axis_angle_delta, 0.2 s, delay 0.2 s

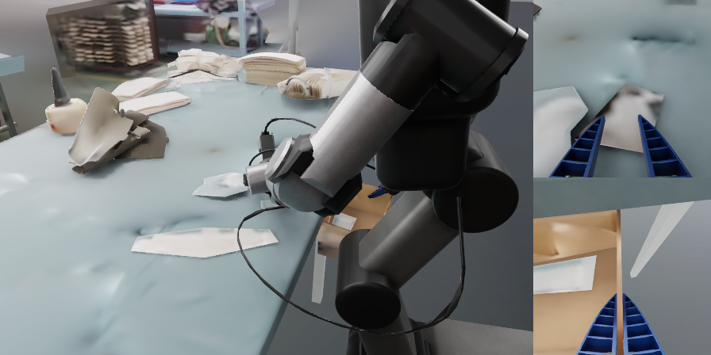R -27 -387 -87, 60 -26 -76, -35 -93 5, 5. L 298 -248 25, 24 -84 -50, -95 -30 6, 43. Camera 113 769 603, 15 -86 -49, -99 -17 0

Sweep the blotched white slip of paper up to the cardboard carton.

right position: 0.0 0.0 0.0; rotation: 0.01 -0.79 -0.61 0.1; gripper: 0.0
left position: 0.1 -0.1 -0.7; rotation: 0.43 -0.90 0.02 1.6; gripper: 4.3
